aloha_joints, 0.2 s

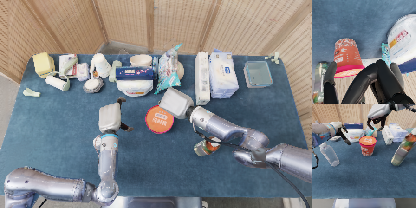R joints 71 -60 10 -95 -74 26 -29, 466 -78 179, -6 11 -99, 53 85 6, 26, tips -26 96 121, -38 125 134, -35 79 81, -47 80 67, -56 85 47. L joints -53 -107 -32 -105 22 98 57, 450 104 133, 36 -67 -66, 93 31 19, 105, tips 30 61 138, 37 160 133, 33 86 75, 49 85 63, 61 85 46. Camera 231 -14 828, 36 0 -93, 3 -100 1
[-0.933, -1.859, -0.558, -1.827, 0.382, 1.711, 0.998, 1.00, 0.030, 0.061, 0.138, 0.037, 0.160, 0.133, 0.033, 0.086, 0.075, 0.049, 0.085, 0.063, 0.061, 0.085, 0.046, 1.247, -1.040, 0.179, -1.652, -1.298, 0.453, -0.501, 0.25, -0.026, 0.096, 0.121, -0.038, 0.125, 0.134, -0.035, 0.079, 0.081, -0.047, 0.080, 0.067, -0.056, 0.085, 0.047]

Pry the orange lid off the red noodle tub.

[-0.928, -2.057, -0.532, -1.637, 0.437, 1.658, 0.828, 1.00, 0.030, 0.061, 0.138, 0.037, 0.160, 0.133, 0.033, 0.086, 0.075, 0.049, 0.085, 0.063, 0.061, 0.085, 0.046, 1.485, -1.155, 0.153, -1.540, -1.157, 0.293, -0.607, 0.24, -0.026, 0.096, 0.121, -0.038, 0.125, 0.134, -0.035, 0.079, 0.081, -0.047, 0.080, 0.067, -0.056, 0.085, 0.047]
